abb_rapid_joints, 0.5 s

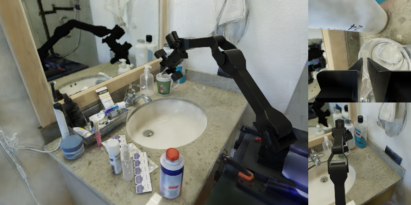R joints -27 145 130 -36 -8 73, 582 -268 122, 63 -17 -76, -76 6 -65, 6. Camera 63 551 496, 50 -71 -51, -82 -57 0
MoveAbsJ [-26.8,144.5,130.1,-35.7,-7.6,73.3], vmax, fine, tool0;
g_MoveTo 5.8;

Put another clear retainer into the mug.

MoveAbsJ [-26.8,147.4,130.5,-35.1,-7.4,73.2], vmax, fine, tool0;
g_MoveTo 3.4;
